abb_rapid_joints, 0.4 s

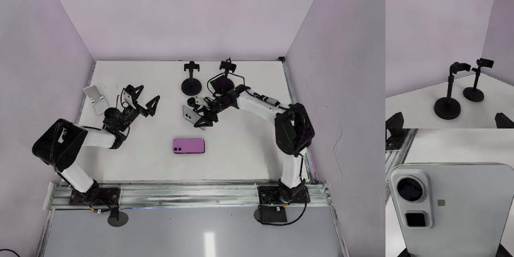R joints 35 115 87 -36 -47 -44, 304 -33 139, -18 77 -61, 98 10 -16, 71. L joints -27 101 33 76 10 -7, 388 164 218, 78 -61 14, -63 -77 9, 95. Camera -150 -24 948, 45 1 -89, -1 -100 -1
T_ROB_R: MoveAbsJ [35.2,114.8,87.2,-35.7,-46.9,-44.4], vmax, fine, tool0;
T_ROB_R: g_MoveTo 71.3;
T_ROB_L: MoveAbsJ [-27.1,100.5,32.6,75.9,10.3,-7.2], vmax, fine, tool0;
T_ROB_L: g_MoveTo 94.7;

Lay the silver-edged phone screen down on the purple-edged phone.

T_ROB_R: MoveAbsJ [41.6,115.6,97.4,-50.4,-30.0,-43.1], vmax, fine, tool0;
T_ROB_R: g_MoveTo 30.2;
T_ROB_L: MoveAbsJ [-23.8,99.7,25.9,71.8,-0.2,-6.4], vmax, fine, tool0;
T_ROB_L: g_MoveTo 95.0;
